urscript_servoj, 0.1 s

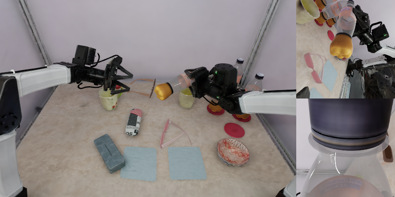R joints 26 97 59 26 -3 77, 464 -165 227, 85 48 -20, -7 -28 -96, 62. L joints -20 113 92 -15 67 -33, 401 86 247, -3 -97 -23, -39 -20 90, 94. Camera -170 3 654, 76 0 -65, 0 -100 0
servoj([0.4512, 1.6881, 1.0321, 0.4598, -0.0602, 1.3455]) # right
rq_move(88) # right
servoj([-0.3561, 1.9679, 1.6134, -0.2699, 1.1748, -0.5837]) # left
rq_move(4) # left

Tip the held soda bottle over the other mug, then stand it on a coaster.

servoj([0.4415, 1.4335, 0.8583, 0.4091, 0.1598, 0.9144]) # right
rq_move(165) # right
rq_move(1) # left
